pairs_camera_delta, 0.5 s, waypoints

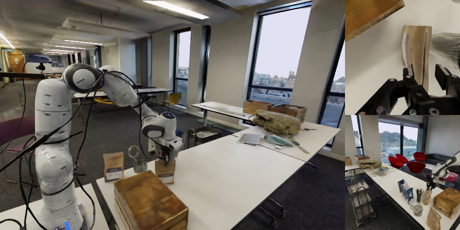R -42 291 1027, -7 86 51, -10 -52 85, 39. Camera 717, 3 -97 -26

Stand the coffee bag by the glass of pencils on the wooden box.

rotation rx=+0.0 ry=+0.0 rz=-0.1 grip=-39
